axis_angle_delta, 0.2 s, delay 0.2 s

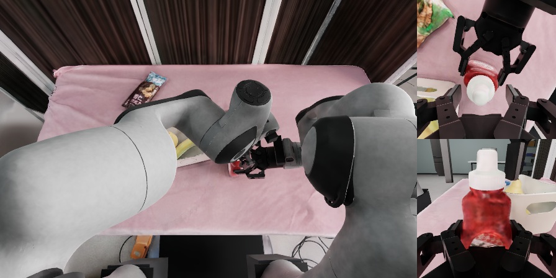R 389 -125 82, 0 98 -20, 100 0 0, 65. L 385 -123 161, -3 1 -100, -94 -35 3, 62. Camera 136 -40 864, 40 1 -92, -3 -100 -3

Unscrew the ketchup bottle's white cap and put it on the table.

right position: 0.0 0.0 0.0; gripper: 2.5
left position: 0.3 0.0 -0.3; rotation: -0.15 -0.72 0.68 2.4; gripper: 0.8
